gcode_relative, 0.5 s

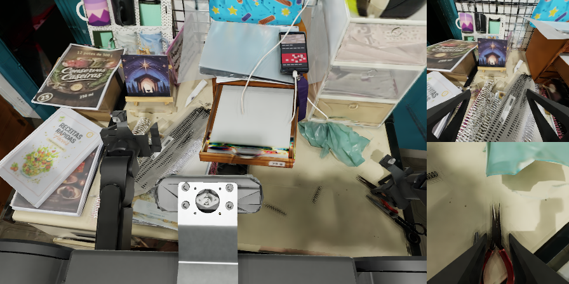R 345 -456 15, 36 35 -87, 71 -71 1, 38. L 446 230 185, 93 0 -36, 1 -100 3, 99. Camera -4 -17 841, 52 5 -85, 3 -100 -4

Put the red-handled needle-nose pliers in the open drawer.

T1 G91 G1 X0.0 Y-0.1 Z3.9 A-0.1 B-0.2 C-0.1 S0.0
